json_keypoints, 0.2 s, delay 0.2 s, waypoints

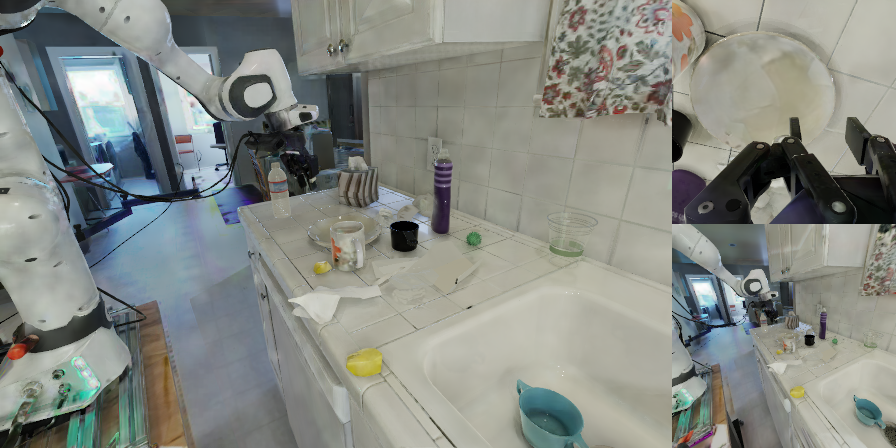R 567 104 382, 27 3 -96, -18 98 -2, 42. Camera 172 -698 614, 47 80 -37, 84 -53 -7
{"arm": {"points": [534.4, 99.9, 497.6, 572.7, 73.4, 382.7, 561.3, 134.2, 381.6]}}

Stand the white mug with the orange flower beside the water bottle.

{"arm": {"points": [524.1, 44.1, 487.3, 563.2, 20.4, 372.1, 551.1, 81.4, 372.2]}}
